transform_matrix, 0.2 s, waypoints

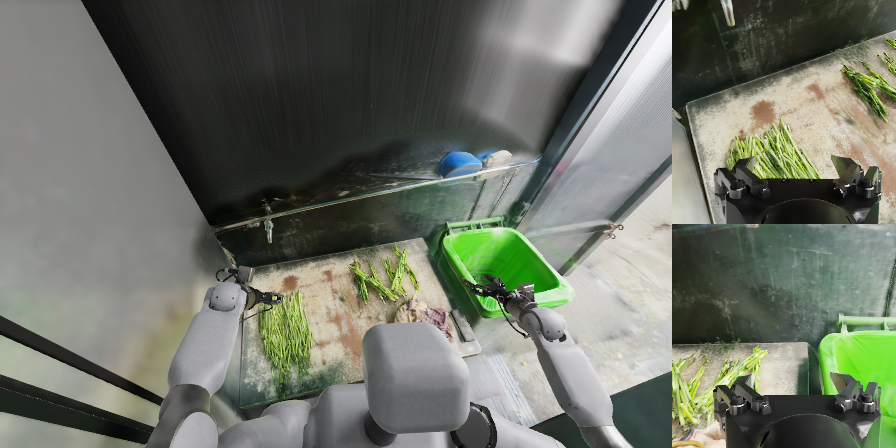R 482 -462 259, 85 25 -46, 25 -97 -7, 88. L 409 320 332, 51 -17 -84, -27 -96 3, 88. Camera -84 74 1210, 69 0 -73, -4 -100 -4
right matrix: 0.458 0.247 0.854 0.482 0.056 -0.967 0.249 -0.462 0.887 -0.067 -0.457 0.259; gripper: 0.088
left matrix: 0.815 -0.267 0.514 0.409 -0.210 -0.963 -0.168 0.320 0.539 0.029 -0.842 0.332; gripper: 0.088

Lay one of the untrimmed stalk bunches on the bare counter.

right matrix: 0.479 0.168 0.861 0.547 -0.032 -0.978 0.208 -0.457 0.877 -0.128 -0.463 0.259
